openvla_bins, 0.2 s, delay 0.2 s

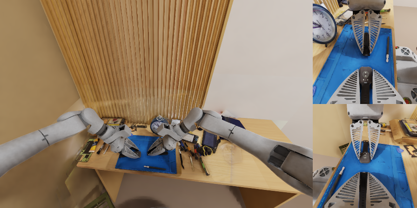R -31 272 711, -68 63 38, -9 -58 81, 18. L -113 276 708, 55 64 53, 9 59 -80, 35. Base. Camera 662, 0 -81 -59

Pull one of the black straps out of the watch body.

130 128 128 127 128 129 20 128 128 128 128 128 128 61 128 128 128
